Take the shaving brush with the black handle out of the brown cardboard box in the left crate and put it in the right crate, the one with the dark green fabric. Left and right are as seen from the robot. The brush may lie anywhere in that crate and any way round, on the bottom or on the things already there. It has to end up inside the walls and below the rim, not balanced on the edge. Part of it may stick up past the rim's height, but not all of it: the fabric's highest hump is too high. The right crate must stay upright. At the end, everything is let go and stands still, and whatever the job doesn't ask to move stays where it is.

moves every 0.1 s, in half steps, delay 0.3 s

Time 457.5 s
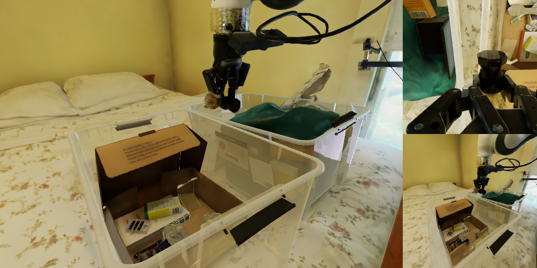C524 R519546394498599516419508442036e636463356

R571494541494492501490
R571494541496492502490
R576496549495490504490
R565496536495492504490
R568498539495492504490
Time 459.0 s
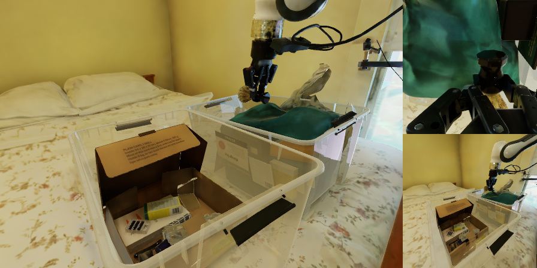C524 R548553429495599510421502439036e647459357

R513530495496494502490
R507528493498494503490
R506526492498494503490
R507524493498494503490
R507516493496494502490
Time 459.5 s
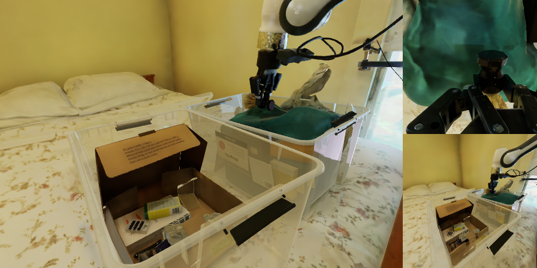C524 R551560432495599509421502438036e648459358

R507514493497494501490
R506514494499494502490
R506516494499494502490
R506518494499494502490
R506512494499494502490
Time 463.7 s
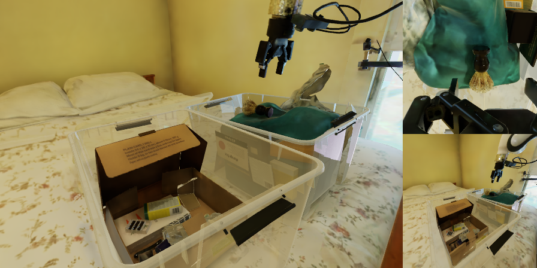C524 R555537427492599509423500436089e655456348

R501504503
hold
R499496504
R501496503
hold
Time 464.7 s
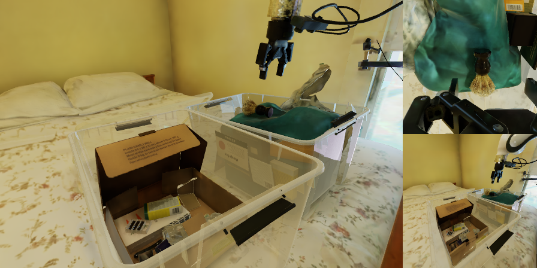C524 R556538427493599508423500436089e654456349

hold
hold
hold
hold
hold
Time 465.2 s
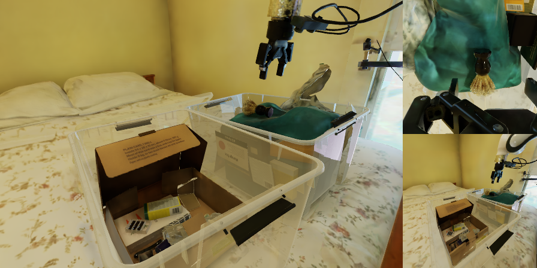C524 R556538427493599508423500436089e654456349

hold
hold
hold
hold
hold
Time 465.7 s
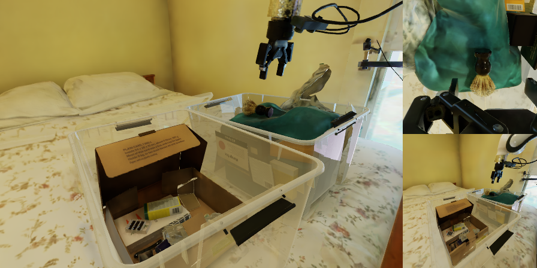C524 R556538427493599508423500436089e654456349

done
